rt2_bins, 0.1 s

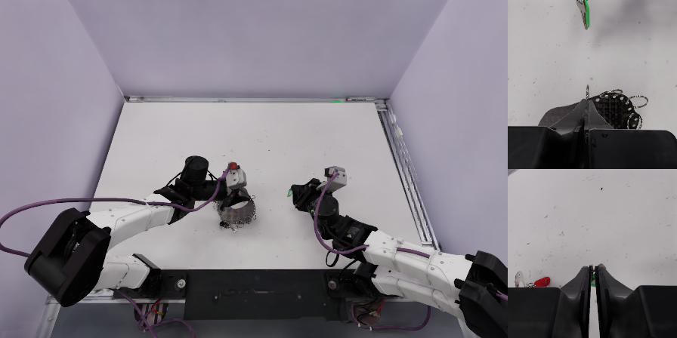R 257 -123 140, 93 22 -28, 5 -86 -50, 3. L 229 28 130, 16 -92 -36, -99 -17 1, 1. Camera -110 11 854, 52 0 -86, 0 -100 0

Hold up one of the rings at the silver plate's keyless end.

0 128 128 128 128 128 128 255 129 127 128 128 127 128 255
